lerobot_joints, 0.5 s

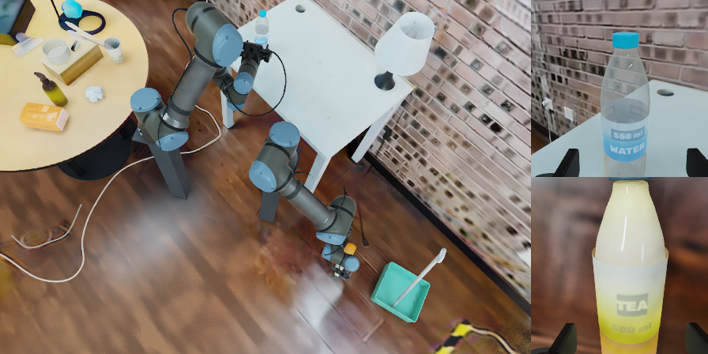R joints -193 -217 -39 -11 108 96, -170 -788 57, 28 -9 -96, 31 95 0, 87. L joints 232 -129 -130 58 129 346, 468 -55 913, 97 2 -25, 3 -100 1, 88. Camera -715 -295 2200, 40 4 -92, 24 -97 6
{"right_j1.pos": -192.7, "right_j2.pos": -217.5, "right_j3.pos": -39.2, "right_j4.pos": -10.8, "right_j5.pos": 108.5, "right_j6.pos": 95.8, "right_grip.pos": 100, "left_j1.pos": 231.7, "left_j2.pos": -128.9, "left_j3.pos": -130.2, "left_j4.pos": 58.2, "left_j5.pos": 128.9, "left_j6.pos": 346.1, "left_grip.pos": 100}

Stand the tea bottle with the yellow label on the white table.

{"right_j1.pos": -191.0, "right_j2.pos": -226.1, "right_j3.pos": -24.5, "right_j4.pos": -16.4, "right_j5.pos": 107.1, "right_j6.pos": 97.6, "right_grip.pos": 100, "left_j1.pos": 231.7, "left_j2.pos": -128.9, "left_j3.pos": -130.2, "left_j4.pos": 58.2, "left_j5.pos": 128.9, "left_j6.pos": 346.1, "left_grip.pos": 100}
